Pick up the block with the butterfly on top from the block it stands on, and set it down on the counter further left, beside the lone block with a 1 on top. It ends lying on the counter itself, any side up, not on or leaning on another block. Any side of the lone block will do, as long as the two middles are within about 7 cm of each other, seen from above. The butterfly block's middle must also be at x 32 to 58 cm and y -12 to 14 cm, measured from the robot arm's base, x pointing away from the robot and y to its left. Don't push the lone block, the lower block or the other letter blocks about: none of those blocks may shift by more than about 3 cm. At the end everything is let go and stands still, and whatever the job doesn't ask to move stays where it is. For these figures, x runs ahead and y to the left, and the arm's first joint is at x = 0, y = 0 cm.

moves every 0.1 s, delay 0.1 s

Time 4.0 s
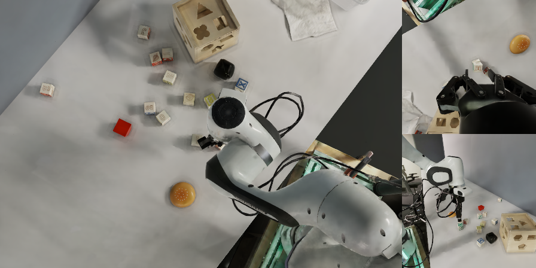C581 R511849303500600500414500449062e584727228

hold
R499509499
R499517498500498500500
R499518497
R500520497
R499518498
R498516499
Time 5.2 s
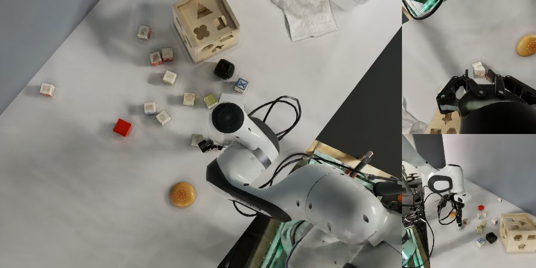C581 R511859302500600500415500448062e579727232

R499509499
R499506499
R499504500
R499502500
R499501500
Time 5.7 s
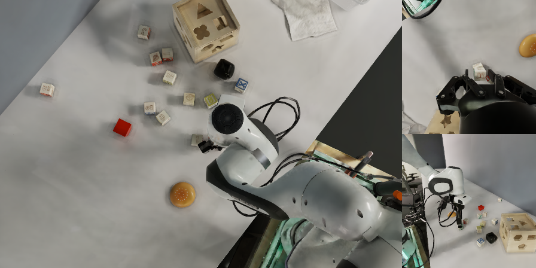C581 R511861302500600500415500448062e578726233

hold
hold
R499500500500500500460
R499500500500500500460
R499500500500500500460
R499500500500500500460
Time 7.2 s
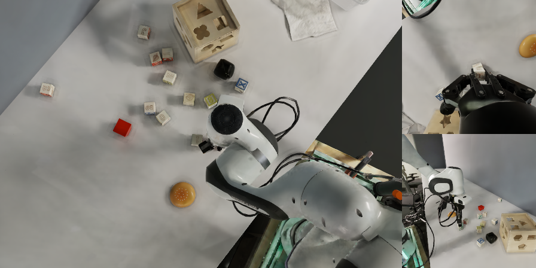C581 R511861302500600500415500447030e579726233

R500489501
R500479501
R493468502500499500490
R487459501499497500490
R476459501499493499490
R467463501499490499490
R472474500499491499490
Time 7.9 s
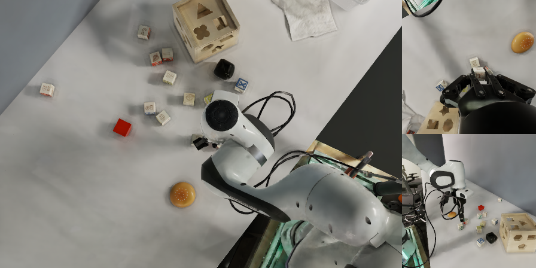C581 R503850304499600502418500443030e579727233

R468487500498489498490
R463498502497487498490
R466503502497488497490
R466509502497490498490
R468512502497491498490
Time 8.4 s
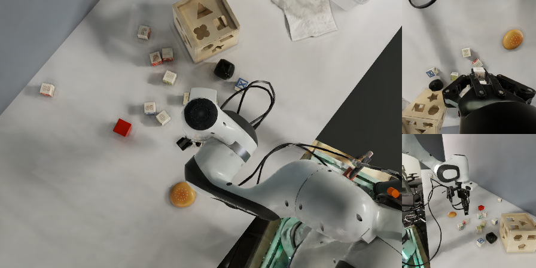C581 R493849305499600503425501433030e575726236

R470513502497493499490
R472512503497494500490
R477509502497495500490
R481508501498497501490
R484507500498498501490
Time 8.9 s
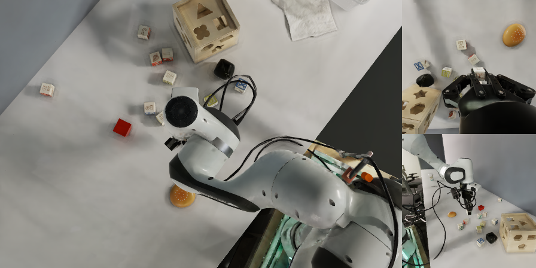C581 R486854306501600502430502428030e567727242

R486507499
R487507498
R487507498
R487507498
R488505498
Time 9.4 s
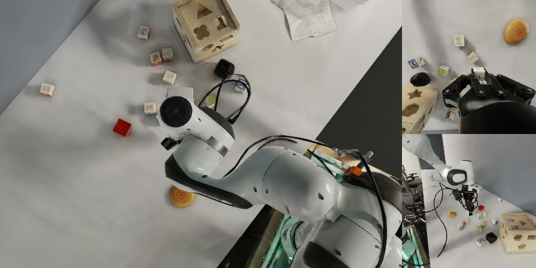C581 R484857306501600502431502428030e563727244

R489503498
R491500498
R492499497
R492498497
R493498497
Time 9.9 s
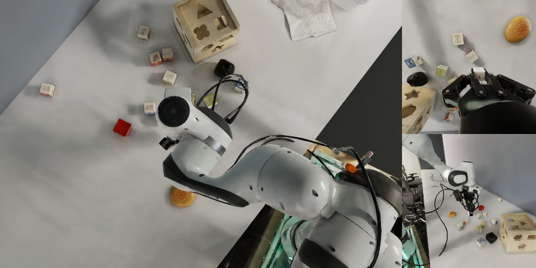C581 R482858306501600501431501428030e562728245

R494499498
R497500499
hold
R502500501
R502500501
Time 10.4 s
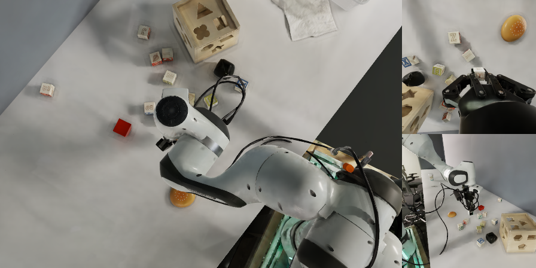C581 R481857305500600500431500428030e561728245

R502499501
hold
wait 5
R501509499
R501516499
R501519500
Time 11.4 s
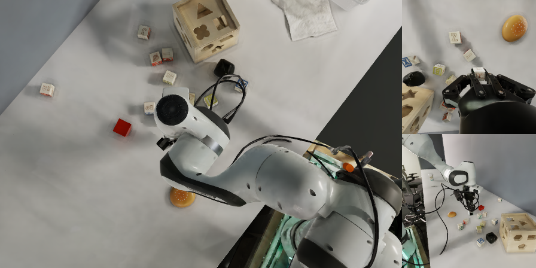C581 R482859305501600499431500428030e560728246

R500521500
R498520502
R498518502
R498517502
R498514501
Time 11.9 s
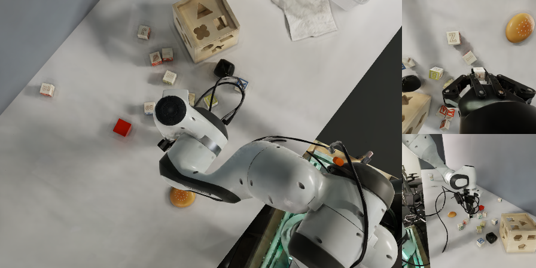C581 R482864305502600498431500428030e557729248

R499513501
R499513501
R499513501
R500510501
R500508500
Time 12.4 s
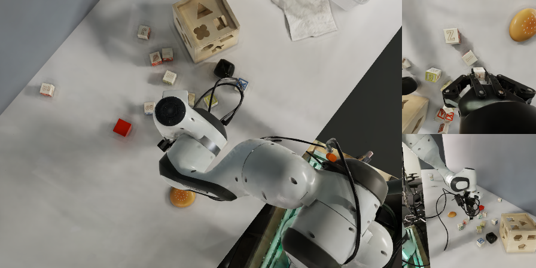C581 R481868306502600498431500428030e555730250

R500505500
R500504500502500502490
R500503500502500502490
R500503500502500502490
R500503500
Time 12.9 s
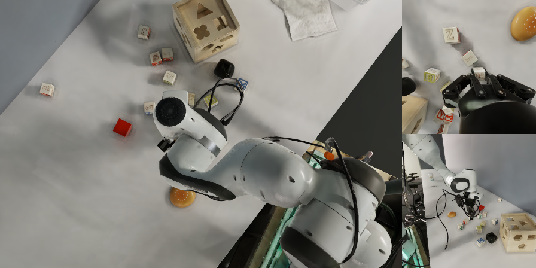C581 R481868306501600499431500428030e554730250

R501502499
hold
R501500499500500500530
R502500499500500500530
R502500499500500500530
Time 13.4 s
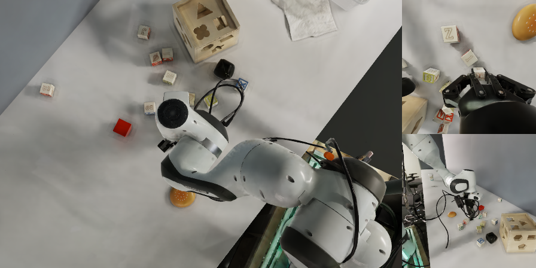C581 R481869306500600500431500428042e554730250

R501499500500500500522
R500498501500500500514
R499497501500500500506
R499497501
R499497501
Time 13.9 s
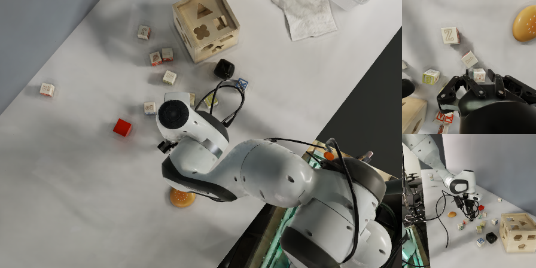C581 R482869305500600500431500428060e555730250

R499497501
R499498501
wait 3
R500496500
R500492500
R501479500
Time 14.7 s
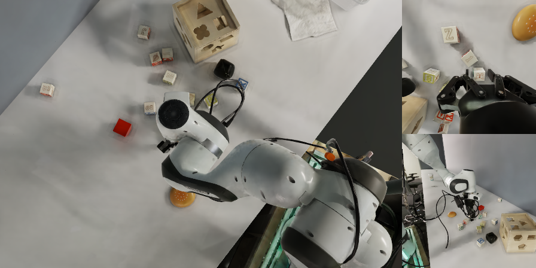C581 R481868306500600500431500428060e556729249

R502467499
R502453498
R503444498
R503447497
R503453496
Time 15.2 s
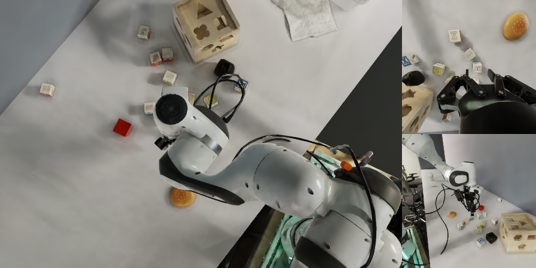C581 R481852307500600500431500428060e562728245

R503471496
R503486496
R503497497
R502502497
R502503497
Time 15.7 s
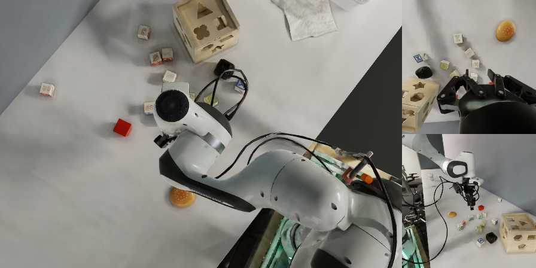C581 R481846306499600501431500428060e567727241

R501503497
R501503498
R500502499
R499502500
R499502500
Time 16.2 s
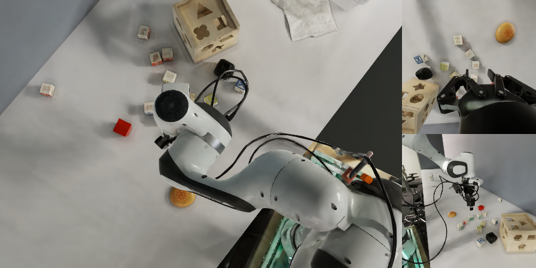C581 R482846305500600500431500428060e567727241

R498502501
R498501501
R498500501
R498499501
hold
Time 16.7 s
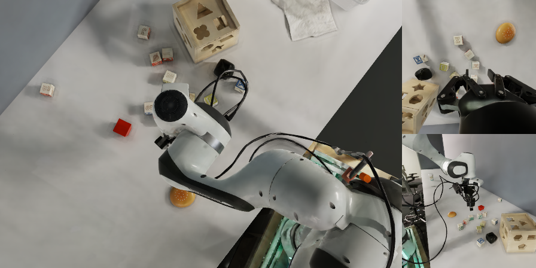C581 R482846306501600500431500428060e567727241

hold
hold
hold
hold
hold
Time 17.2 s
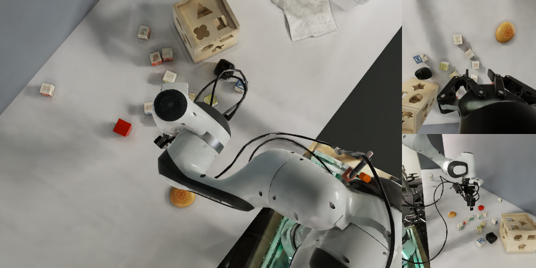C581 R481846306500600500431500428060e566727241

hold
hold
hold
hold
hold
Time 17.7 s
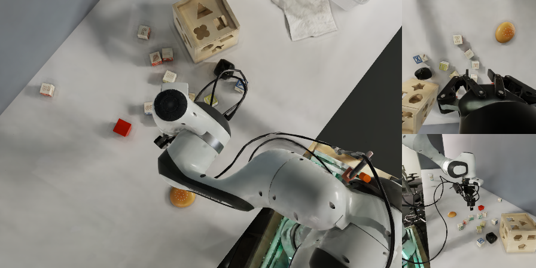C581 R481846306500600500431500428060e566727241

hold
hold
hold
hold
hold
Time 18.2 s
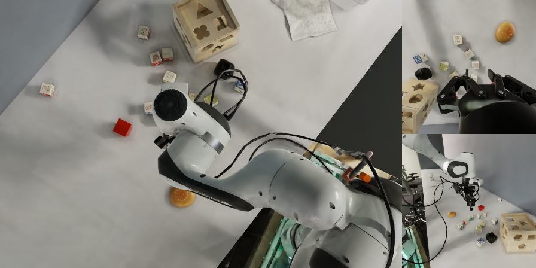C581 R481846306500600499431500428060e566727241

done
